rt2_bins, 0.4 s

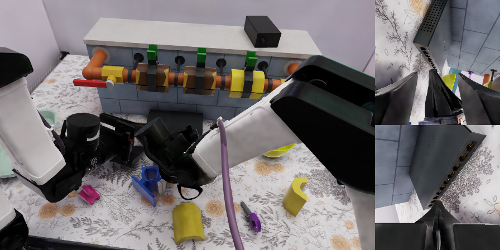R 328 84 36, 89 4 -45, -40 -40 -83, 0. L 314 144 51, 88 -31 -36, 34 -11 93, 61. Camera -113 2 519, 72 5 -69, 11 -99 4

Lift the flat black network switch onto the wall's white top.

0 134 130 127 132 126 128 255 128 128 128 128 128 128 86
